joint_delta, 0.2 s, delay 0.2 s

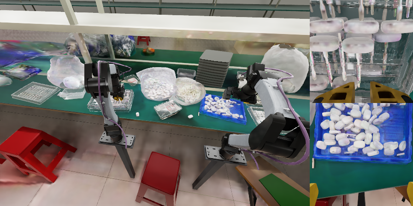R joints -9 59 63 -65 -1 -1, 238 -347 208, 47 -7 -88, -14 -99 0, 92. L joints 15 94 65 -62 1 5, 268 380 77, -1 -1 -100, 17 -98 1, 11. Camera -344 25 692, 70 11 -70, 15 -99 0

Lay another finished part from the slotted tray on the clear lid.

R500500500500500500501 L500505492514495500499
